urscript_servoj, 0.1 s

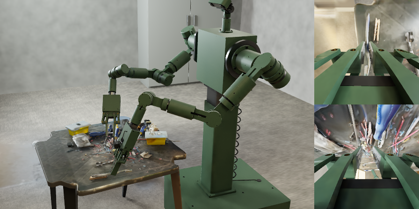R joints 153 -107 72 40 36 -75 -45, 615 -67 51, 22 59 -78, -94 35 0, 27. L joints -132 -95 123 -65 -5 82 -32, 686 295 43, 43 0 -90, -1 -100 0, 10. Camera 992 1674 860, -32 -88 -34, -94 34 0
servoj([2.6644, -1.8711, 1.2650, 0.6920, 0.6227, -1.3095, -0.7904]) # right
rq_move(173) # right
servoj([-2.3000, -1.6631, 2.1453, -1.1397, -0.0832, 1.4311, -0.5597]) # left
rq_move(224) # left

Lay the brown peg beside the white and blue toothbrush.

servoj([2.6778, -1.8879, 1.2570, 0.6522, 0.6140, -1.2816, -0.7832]) # right
rq_move(175) # right
servoj([-2.2994, -1.6631, 2.1454, -1.1391, -0.0829, 1.4299, -0.5598]) # left
rq_move(240) # left
